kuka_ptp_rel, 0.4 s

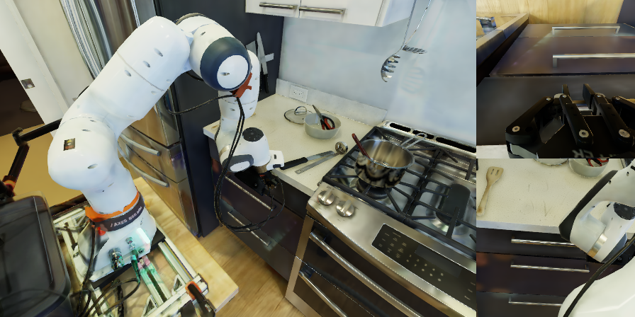R joints -25 49 15 -131 17 198 -32, 538 -103 -95, 33 1 -94, 3 100 2, 28. Camera -77 -525 638, 56 55 -62, 69 -72 -1

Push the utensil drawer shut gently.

PTP_REL {A1 0.40, A2 0.18, A3 -0.32, A4 0.43, A5 -0.07, A6 -0.11, A7 0.00}
GRIP(28.1)
